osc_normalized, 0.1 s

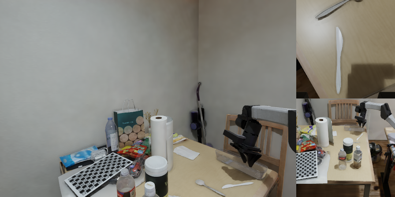R 391 -300 101, 17 25 -95, 88 -47 3, 30. Camera 156 441 518, 80 -58 -14, -59 -80 -4

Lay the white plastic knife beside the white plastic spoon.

[0.000, 0.000, 0.000, 0.000, 0.000, 0.000, 0.20]
